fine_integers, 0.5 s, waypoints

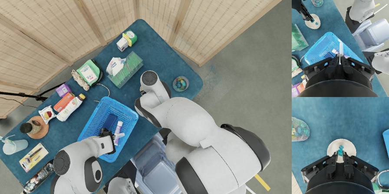R 387 -313 81, -1 -3 -100, 4 100 -3, 17. L 289 21 240, -11 -24 -96, -91 40 0, 3. Camera 288 -201 1016, 8 -6 -99, -62 -79 0
38707,-31251,8082,-650,-31294,441,1666,28945,2091,24011,15859,-24367,2170,274

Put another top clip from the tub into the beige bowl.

39784,-30970,6304,-892,-31388,-91,3048,28948,2093,24020,15858,-24369,2169,0
